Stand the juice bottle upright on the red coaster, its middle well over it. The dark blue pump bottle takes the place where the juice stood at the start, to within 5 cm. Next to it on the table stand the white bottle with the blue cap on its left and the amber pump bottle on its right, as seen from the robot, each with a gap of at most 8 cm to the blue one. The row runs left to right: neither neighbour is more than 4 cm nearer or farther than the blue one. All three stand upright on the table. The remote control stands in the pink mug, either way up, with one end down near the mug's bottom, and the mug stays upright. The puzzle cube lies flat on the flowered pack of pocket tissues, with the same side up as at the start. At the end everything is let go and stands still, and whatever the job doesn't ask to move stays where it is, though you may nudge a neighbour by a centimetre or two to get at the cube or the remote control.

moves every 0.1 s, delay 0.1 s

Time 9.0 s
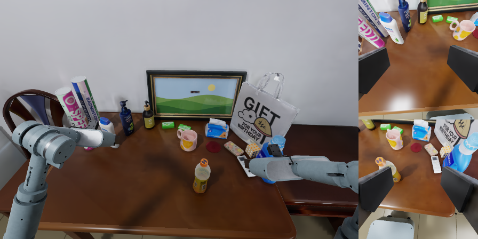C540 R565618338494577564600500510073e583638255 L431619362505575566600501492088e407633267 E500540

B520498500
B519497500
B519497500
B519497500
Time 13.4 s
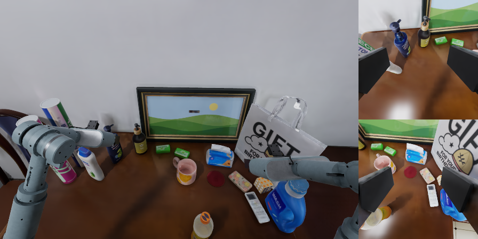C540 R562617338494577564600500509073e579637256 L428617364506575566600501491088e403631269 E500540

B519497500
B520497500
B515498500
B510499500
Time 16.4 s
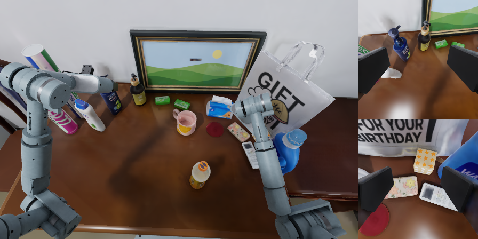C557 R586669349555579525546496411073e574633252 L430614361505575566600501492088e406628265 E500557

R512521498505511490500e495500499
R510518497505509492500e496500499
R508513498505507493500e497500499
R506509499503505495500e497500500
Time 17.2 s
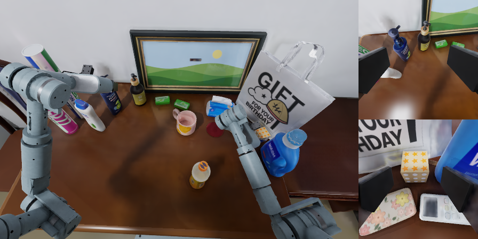C557 R591677348571567522530500405073e572633252 L430614361505575566600501492088e406628265 E500557

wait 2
R504503502500500500494
R508506505500500500494
R509507505
R510507504
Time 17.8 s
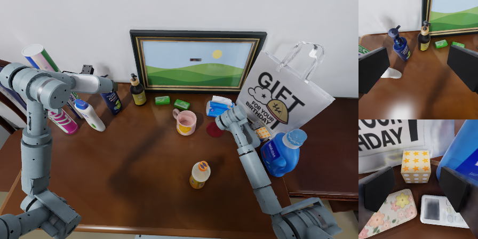C557 R593679349571567523531500405068e573633252 L430614361505575566600501492088e406628265 E500557

R510507504
R510508504500499500500
R509508503
R509509502
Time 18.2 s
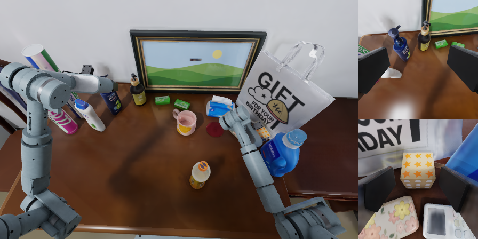C557 R597682351570567524532501405067e575634252 L430614361505575566600501492088e406628265 E500557

R509509503
R510508503e498500500
R508507502e497500499
R506507500
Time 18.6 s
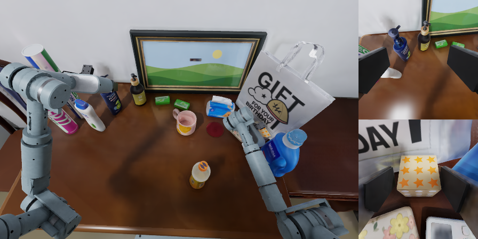C557 R602685353571567523531501405067e576634252 L430614361505575566600501492088e406628265 E500557

R505505501
R504504501
R502502501499500500494
R501501500499500500494
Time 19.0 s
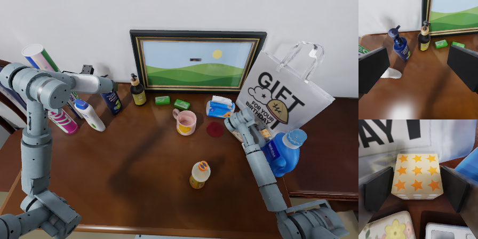C557 R602687353570567523532500405064e576634252 L430614361505575566600501492088e406628265 E500557

R500500500500500500487
R500500500500500500487
R500500500500500500487
R500500500500500500487
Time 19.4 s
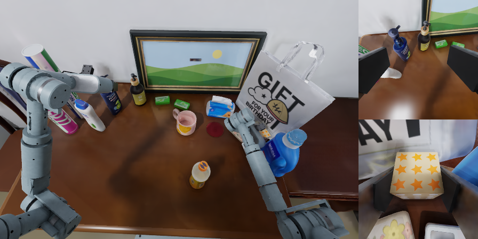C557 R602687353570567523532500405054e576634252 L430614361505575566600501492088e406628265 E500557

R500500500500500500494
R500500500500500500494
R500492500500500500494
R500484500500500500504
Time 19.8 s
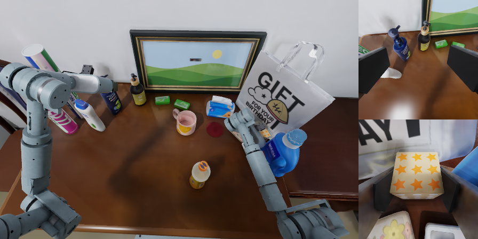C557 R602687352570567523532499405054e576633253 L430614361505575566600501492088e406628265 E500557

R491471503
R482461505
R476466508e480490509
R475477508e479490509
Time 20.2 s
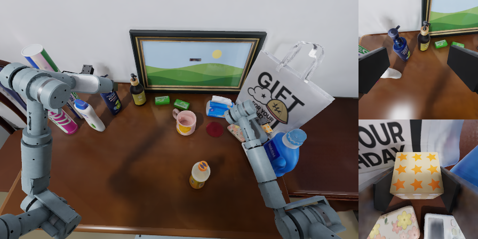C557 R597673354571567523532500405054e573632255 L430614361505575566600501492088e406628265 E500557

R484489504
R495497502
hold
hold
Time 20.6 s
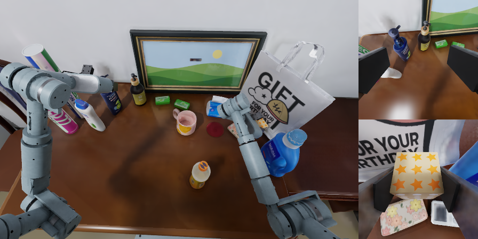C557 R592670355570567524532500405054e570631255 L430614361505575566600501492088e406628265 E500557

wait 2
R486507506500491500500e503506491
R456521514500473500500e508516474
R447525510500469500500e510518470
R471514501500485500500e506510483
R494504498
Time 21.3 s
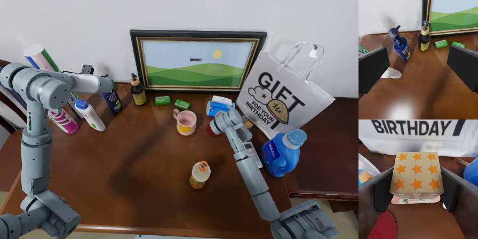C557 R577678359559568544559500419054e571634249 L430614361505575566600501492088e406628265 E500557

hold
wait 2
R500506500
R500512500
R501512500
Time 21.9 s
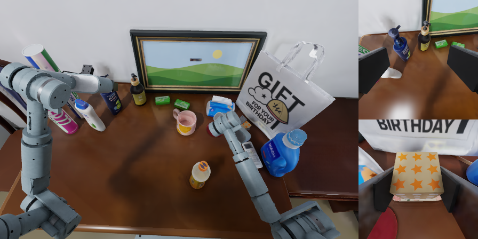C557 R576680359559567545560501420054e572635248 L430614361505575566600501492088e406628265 E500557

R501510500
R500507500
R500505500
R500503500500500500518
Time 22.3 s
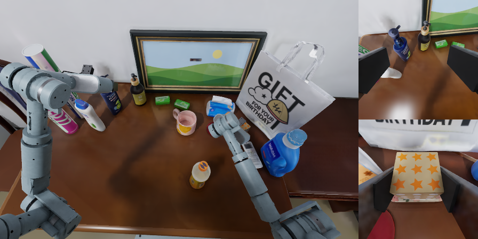C557 R576683359559568544560501420054e572635248 L430614361505575566600501492088e406628265 E500557

R500501499500500500518
R500500500500500500507
hold
hold
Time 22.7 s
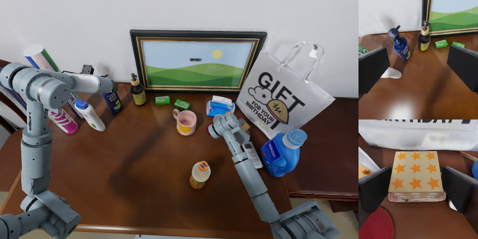C557 R577683359559568544560500420072e572635248 L430614361505575566600501492088e406628265 E500557

hold
R497494498
R494489496
R489477492
R485467489
R480460487
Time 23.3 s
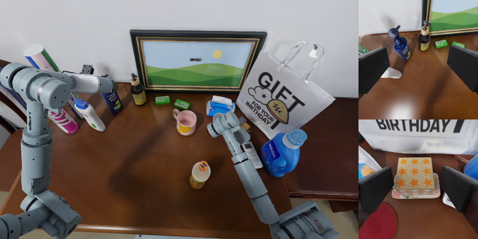C557 R574676357560567544559500420072e570635247 L430614361505575566600501492088e406628265 E500557

R478456485
R477455485
R478455486
R482464490
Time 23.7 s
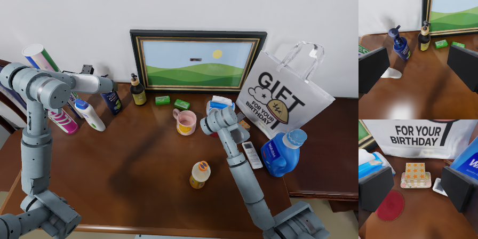C557 R565656349560567544559500420072e564633247 L430614361505575566600501492088e406628265 E500557

R486473492
R493487496
R499496500e504500504
Re505500504
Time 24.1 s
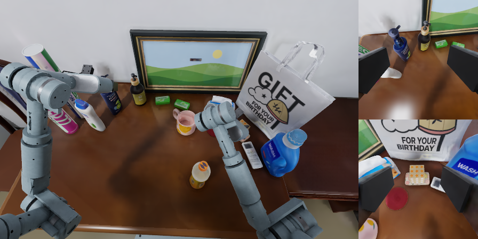C557 R561649347559568544560500420072e561631248 L430614361505575566600501492088e406628265 E500557

hold
hold
hold
R501502500498499500500e501500501
R503507500495498500500e503501502
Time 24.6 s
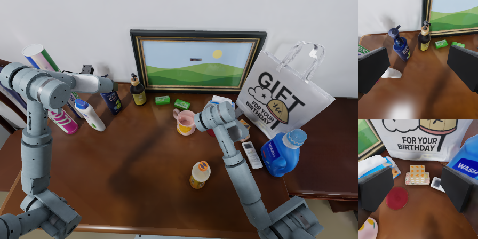C557 R561649347559568544561500420072e562632248 L430614361505575566600501492088e406628265 E500557

R507513499492496500500e506501503
R511519498488493500500e509502503
R514524498485492500500e511502505
R516527497482490501500e513501507
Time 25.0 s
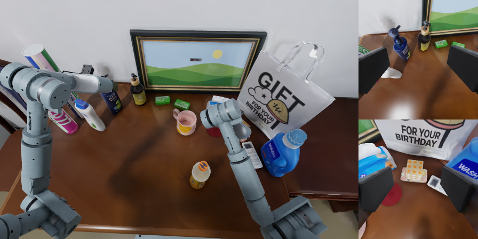C557 R564656347555574538568487428072e565632250 L430614361505575566600501492088e406628265 E500557

R517528496480488503500e515501507
R517528495480487504500e517501508
R517528494480485505500e518501507
R517526494480483507500e519501507
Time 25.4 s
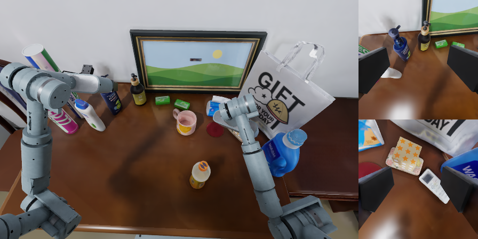C557 R571668344544587524582471451072e571632253 L430614361505575566600501492088e406628265 E500557

R516523494482483508500e520500508
R515519494484482510500e521500508
R514516495485482511500e520499507
R513513496487482511500e519499508
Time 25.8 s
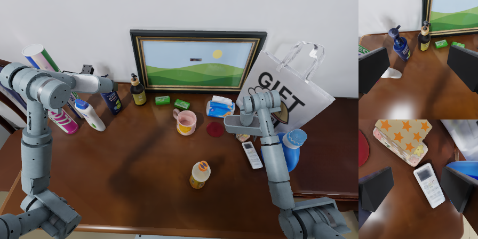C557 R575676342529595512594474479072e579633255 L430614361505575566600501492088e406628265 E500557

R511509497490483511500e519499506
R510505498492484511500e517499505
R509503499494485511500e515499504
R507501499496487509500e514499503
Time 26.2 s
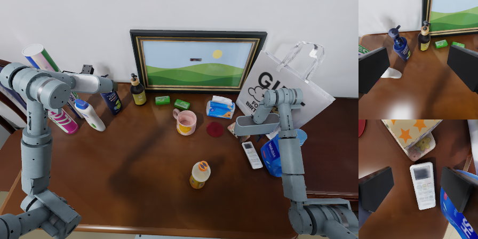C557 R580680341508600502599491511072e586632258 L430614361505575566600501492088e406628265 E500557

R506500499498490507500e512499502
R504499500499493506500e508499502
R503500500499496504500e505499501
Re502500501
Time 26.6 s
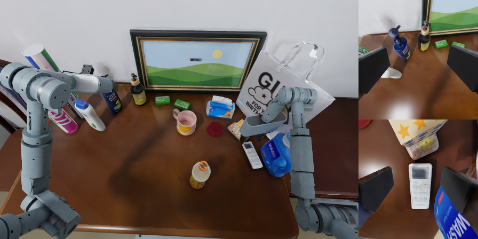C557 R581680340500600500598500522072e590631259 L430614361505575566600501492088e406628265 E500557

hold
hold
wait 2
R501505500
R502511500
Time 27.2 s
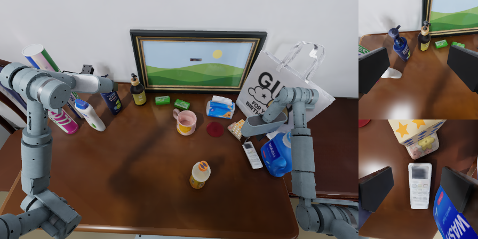C557 R582680341499600500597501522072e590632259 L430614361505575566600501492088e406628265 E500557

R503513500
R503514499500501500500
R502514499
R501514499
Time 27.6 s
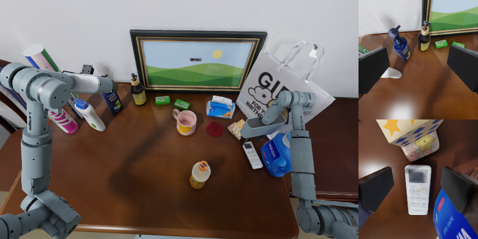C557 R583685341499600500598501522072e590632258 L430614361505575566600501492088e406628265 E500557

R500513500e493501497
R500513500e492501497
R498512499
R499511499
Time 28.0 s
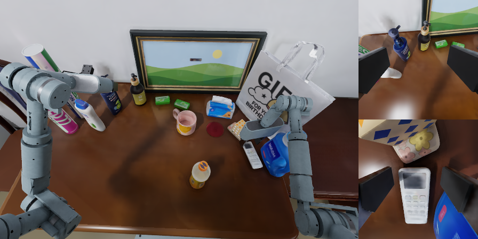C557 R584690341499600500598501521072e589633257 L430614361505575566600501492088e406628265 E500557

R500508499
R500506499
R500504500500500500494
R500502500500500500494
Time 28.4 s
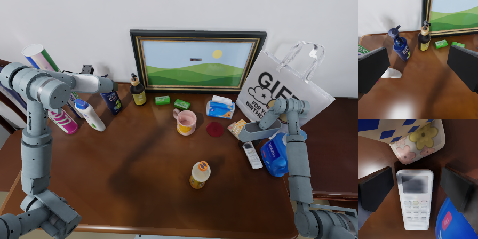C557 R583693341499600500598501521070e589633256 L430614361505575566600501492088e406628265 E500557

R500500500500500500487
R500500500500500500487
R500500500500500500487
R500500500500500499487
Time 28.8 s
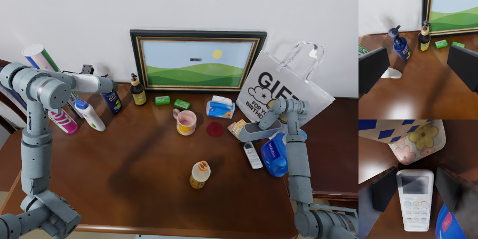C557 R583693341499600500598501521053e589633256 L430614361505575566600501492088e406628265 E500557

R500500500500500500487
R500500500500500500494
R500500500500500500494
R500494500500500500494
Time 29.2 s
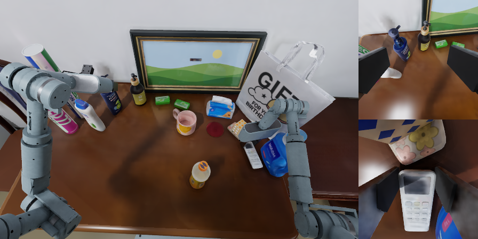C557 R583693341500600500598500521050e589633256 L430614361505575566600501492088e406628265 E500557

R500488500500500500504
R500474500
R500463500
R500455502
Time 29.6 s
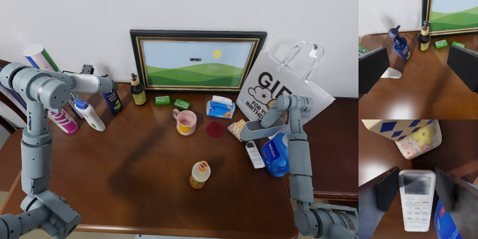C557 R583684340499600499598501521050e589632258 L430614361505575566600501492088e406628265 E500557

R500452502e494490517
R500461503e493491515
R499471502
R500485501
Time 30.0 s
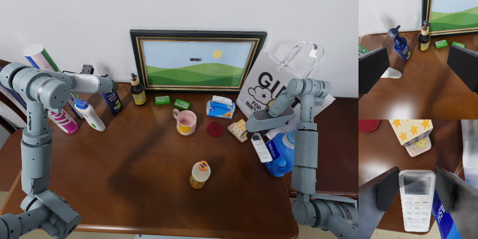C557 R583668340500600499598500522050e587629263 L430614361505575566600501492088e406628265 E500557

R500496501
hold
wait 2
R497500501500499501500e499499501
R488501504501495504500e496499501
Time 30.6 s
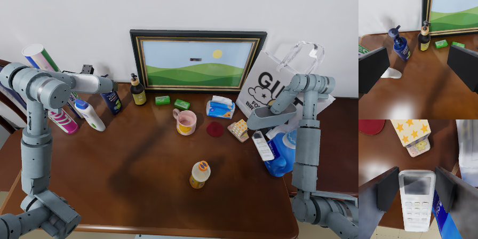C557 R583666341500600500598500522050e587628264 L430614361505575566600501492088e406628265 E500557

R475502508503490508500e491499500
R463502511504485512500e487499499
R452500513506482516500e484498499
R443496515509480519500e481498498
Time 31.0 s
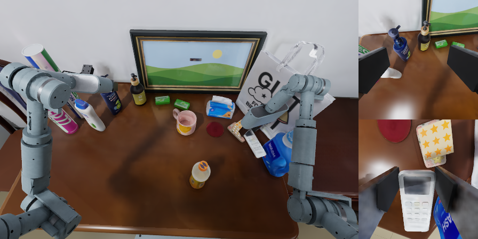C557 R571666345485599504591512539050e583628264 L430614361505575566600501492088e406628265 E500557

R437491516512478521500e478498497
R433486517514478523500e477497497
R431480517516480523500e476496496
R433473518519482523500e475496495
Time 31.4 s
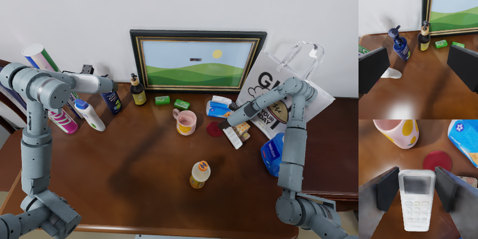C557 R540660353448585513563527573050e573626262 L430614361505575566600501492088e406628265 E500557

R437468517521484524500e475495495
R443465516521487523500e476495495
R450463516520491521500e478494495
R458462515519494519500e479494495
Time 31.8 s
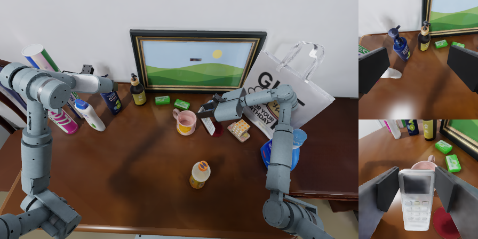C557 R516645361420556523538517591050e563624260 L430614361505575566600501492088e406628265 E500557

R466465513518497517500e481495495
R474469512515499515500e484496495
R482475510512500512500e488496497
R488482507509500508500e491496498
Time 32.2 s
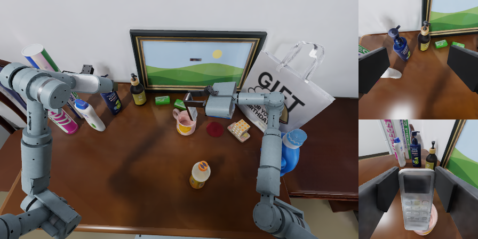C557 R505632366410531531533502594051e557623258 L430614361505575566600501492088e406628265 E500557

R493490504505500504500e495498499
R498496502e498499500
hold
hold
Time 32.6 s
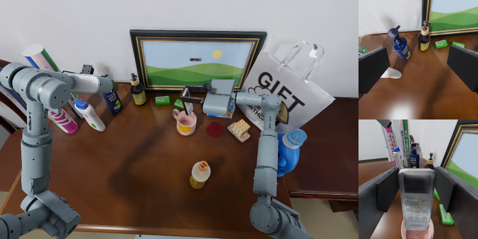C557 R503629367409526532533499594051e555622258 L430614361505575566600501492088e406628265 E500557

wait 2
R500506500
R500512500
R500514499e515511495
R500515499e520513495
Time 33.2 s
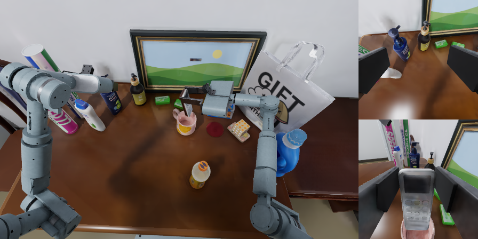C557 R503632368409525532533499594051e556623257 L430614361505575566600501492088e406628265 E500557

R501517499
R501515500
R500514500
R500514500e516508497
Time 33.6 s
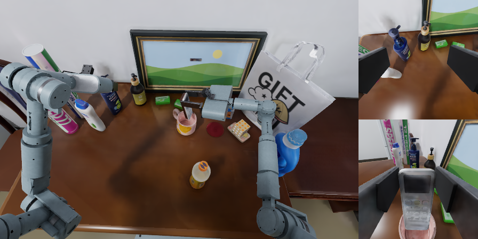C557 R503638367409526532533499594051e562626256 L430614361505575566600501492088e406628265 E500557

R500514500e519510497
R501517499
R501515499
R500514499
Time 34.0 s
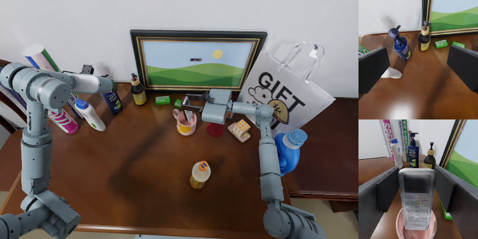C557 R503645367409526532533499594051e566629255 L430614361505575566600501492088e406628265 E500557

R500514500
R500514500e512505499
R500514500e514505499
R501516499
